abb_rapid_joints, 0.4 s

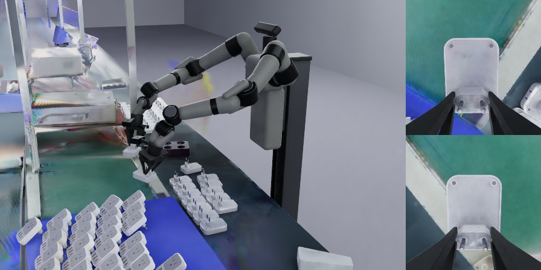R joints -55 23 -52 -68 22 51 -40, 582 -112 111, 22 29 -93, 81 -58 1, 34. L joints -56 28 -54 -64 21 43 -47, 581 169 103, 20 -29 -94, -83 -56 0, 34. Camera 911 1703 818, -32 -88 -34, -94 34 0
T_ROB_R: MoveAbsJ [-55.1,23.5,-51.6,-68.3,22.5,50.8,-39.9], vmax, fine, tool0;
T_ROB_R: g_MoveTo 34.1;
T_ROB_L: MoveAbsJ [-56.3,27.6,-53.9,-63.7,20.5,42.6,-46.6], vmax, fine, tool0;
T_ROB_L: g_MoveTo 34.2;

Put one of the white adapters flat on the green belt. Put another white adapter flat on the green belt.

T_ROB_R: MoveAbsJ [-48.7,16.9,-40.2,-62.6,26.1,58.5,-24.8], vmax, fine, tool0;
T_ROB_R: g_MoveTo 0.0;
T_ROB_L: MoveAbsJ [-49.9,22.1,-42.8,-61.0,25.0,53.3,-30.8], vmax, fine, tool0;
T_ROB_L: g_MoveTo 0.0;
